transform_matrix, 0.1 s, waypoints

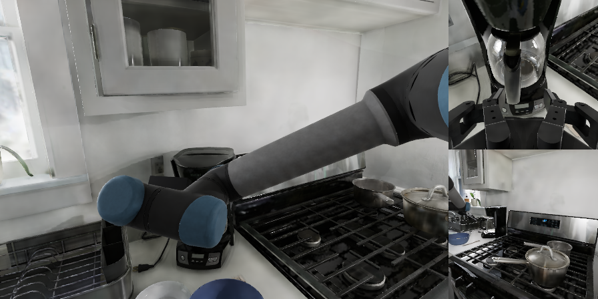R 594 488 179, 61 -54 -59, -66 -75 0, 52. Camera 28 647 497, 88 -42 -21, -44 -90 -4
matrix: 0.440 -0.664 0.605 0.594 -0.388 -0.748 -0.539 0.488 0.810 0.003 -0.586 0.179; gripper: 0.052

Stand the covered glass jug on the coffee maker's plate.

matrix: 0.451 -0.663 0.598 0.589 -0.392 -0.749 -0.534 0.488 0.802 0.007 -0.597 0.181; gripper: 0.012
